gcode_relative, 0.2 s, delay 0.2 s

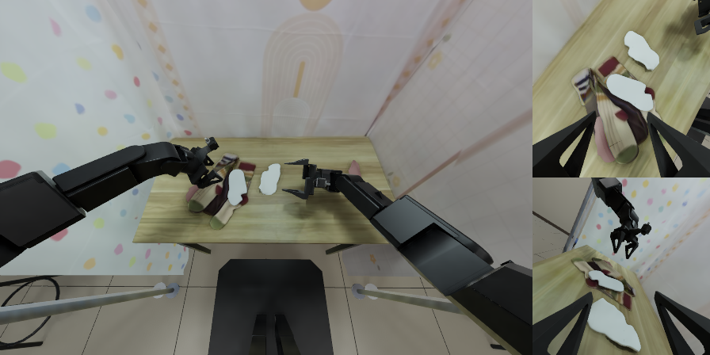R 513 -45 126, 5 100 6, 81 -8 59, 87. L 526 201 138, 28 -46 -84, -85 -53 1, 74. Base. Camera 220 23 629, 50 0 -87, 1 -100 0

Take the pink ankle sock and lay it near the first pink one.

T1 G91 G1 X0.0 Y0.0 Z0.0 A0.0 B0.0 C0.0 S88.1
T2 G91 G1 X0.6 Y21.7 Z-9.0 A0.9 B0.5 C4.6 S75.7
